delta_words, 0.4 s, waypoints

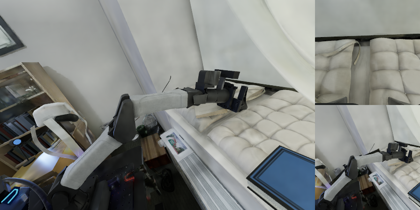R 235 351 456, 84 45 29, 32 2 -95, 74. Camera 446, -17 43 88, 93 37 0

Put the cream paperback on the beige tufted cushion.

R left 57 down 8 away 9 tipnear 2 ccw 1 tipleft 4 close 1
